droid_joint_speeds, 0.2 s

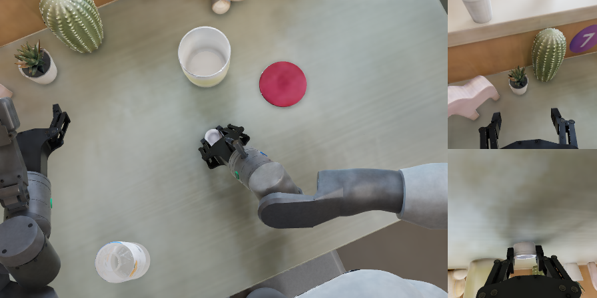R joints 17 26 -65 -103 -113 -29 56, 371 -26 16, 59 17 -79, -28 96 0, 29. L joints 5 23 3 -125 -36 59 16, 473 226 203, 82 -13 -56, -16 -99 0, 72. Camera 173 40 1038, 16 -7 -98, -40 -92 0

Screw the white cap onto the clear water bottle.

[0.01, -0.17, 0.34, 0.02, 0.66, -0.25, 0.33, 1.00, 0.00, 0.00, 0.00, 0.00, 0.00, 0.00, 0.00, 0.00]
